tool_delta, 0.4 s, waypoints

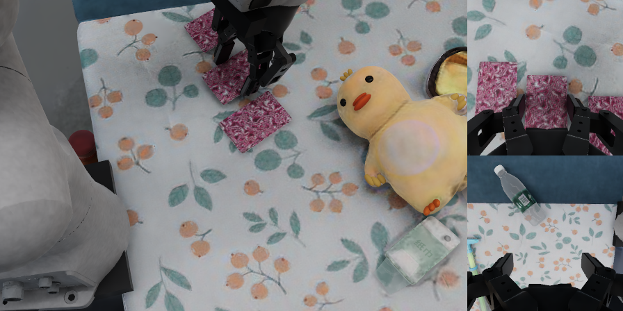R 229 452 -204, 1 100 1, -98 1 -22, 85. L -4 744 443, -31 92 -23, -59 0 81, 52. Camera 769, -1 92 39, 100 1 0

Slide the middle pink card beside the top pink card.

L496508501500501500488
